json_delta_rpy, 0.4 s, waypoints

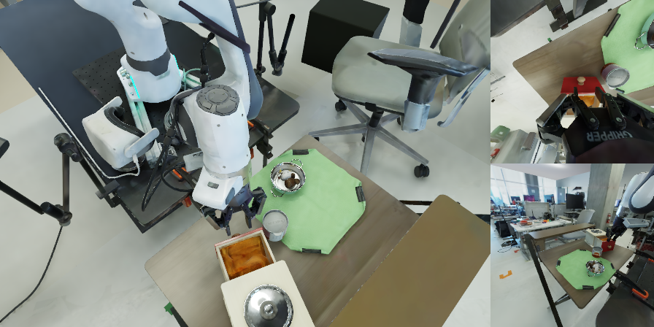R 517 -110 113, 20 -7 -98, 34 94 0, 47. Camera 760 -299 810, -43 37 -82, 65 76 0

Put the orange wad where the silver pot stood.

{"arm": {"position": {"x": 35.7, "y": -26.4, "z": 27.1}, "rotation": {"roll": 3.0, "pitch": 8.6, "yaw": 0.3}, "grip": 0.61}}
